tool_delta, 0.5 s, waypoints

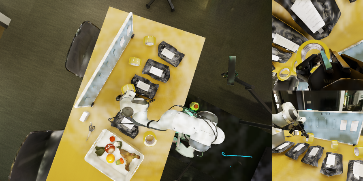R -101 1302 60, -15 92 37, -96 -4 -29, 23. Camera 1432, 0 100 7, 100 0 0

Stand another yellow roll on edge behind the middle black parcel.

R410515567500463492478
